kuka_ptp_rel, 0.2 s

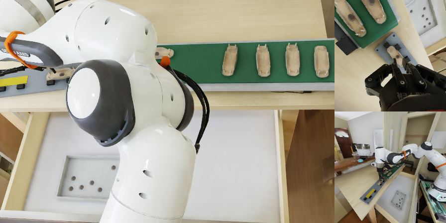R joints -38 58 74 -89 -59 104 1, 671 154 60, 2 -1 -100, -65 76 -2, 25. Camera -48 -193 848, 52 6 -85, -17 -97 -17

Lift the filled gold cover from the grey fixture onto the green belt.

PTP_REL {A1 -0.66, A2 1.65, A3 1.59, A4 0.01, A5 -1.59, A6 -0.93, A7 -16.02}
GRIP(48.0)
